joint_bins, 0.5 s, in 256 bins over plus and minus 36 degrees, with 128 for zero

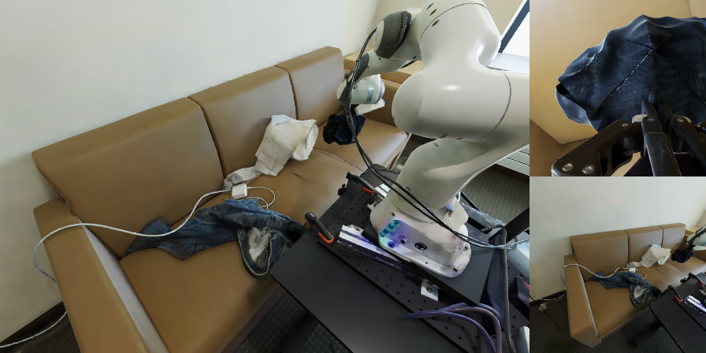R joints -54 70 0 -75 -3 168 -24, 467 -642 239, 21 -30 -93, 49 86 -17, 9. Camera 3 495 876, 51 -51 -69, -71 -70 0

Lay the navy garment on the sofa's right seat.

128 183 129 207 128 116 126 0
